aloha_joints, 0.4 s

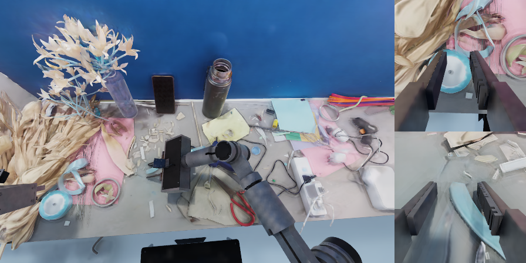R joints 144 -115 -81 -23 24 65 -81, 451 140 20, 4 71 -71, 100 -6 0, 38. L joints -109 -83 105 -133 -9 134 -23, 391 411 138, 29 1 -96, 2 -100 -1, 21. Camera 306 22 622, 43 -8 -90, -7 -100 6
[-1.906, -1.449, 1.841, -2.329, -0.161, 2.338, -0.393, 0.23, 2.518, -2.011, -1.422, -0.393, 0.411, 1.139, -1.411, 0.41]

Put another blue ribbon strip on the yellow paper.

[-1.906, -1.449, 1.841, -2.329, -0.161, 2.338, -0.393, 0.22, 2.516, -2.010, -1.419, -0.379, 0.415, 1.123, -1.422, 0.41]
